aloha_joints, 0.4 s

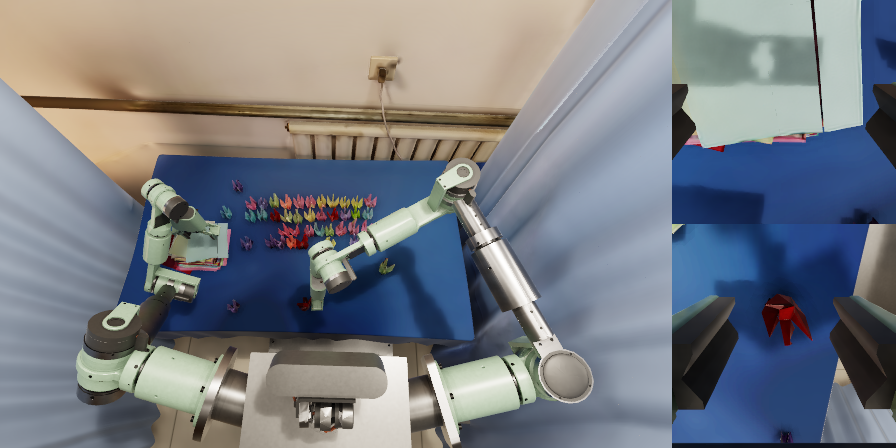R joints 7 98 4 -96 -87 -77 26, 231 46 150, -7 7 -100, -100 -6 6, 47. L joints 49 82 -88 -108 -31 141 -36, 420 440 117, 3 -2 -100, 0 -100 2, 75. Camera -7 -8 1201, 41 0 -91, 3 -100 1
[0.850, 1.428, -1.540, -1.886, -0.544, 2.468, -0.632, 1.00, 0.117, 1.717, 0.064, -1.683, -1.518, -1.349, 0.447, 0.62]

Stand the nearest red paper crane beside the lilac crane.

[0.849, 1.424, -1.543, -1.883, -0.547, 2.467, -0.628, 1.00, 0.121, 1.774, 0.015, -1.753, -1.655, -1.293, 0.670, 0.96]
